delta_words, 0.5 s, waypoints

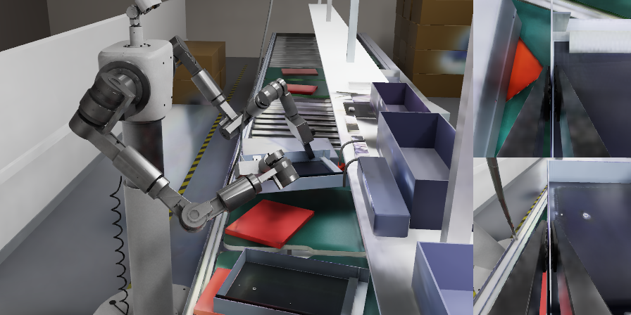R 58 713 1758, -17 54 83, 98 0 21, 3. L 293 723 2010, 41 91 8, 21 0 -98, 3. Camera 872, 0 34 94, 100 0 0

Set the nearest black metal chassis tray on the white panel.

R right 7 away 75 tipaway 0 close 3 L right 7 away 76 tipaway 0 close 3
